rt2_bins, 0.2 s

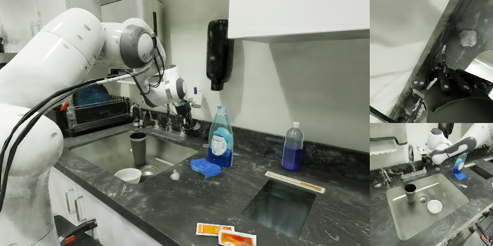R 805 134 53, 37 -10 -93, -86 -41 -30, 12. Camera -107 -454 405, 79 54 -28, 56 -83 -1

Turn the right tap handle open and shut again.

0 128 128 128 128 128 128 164
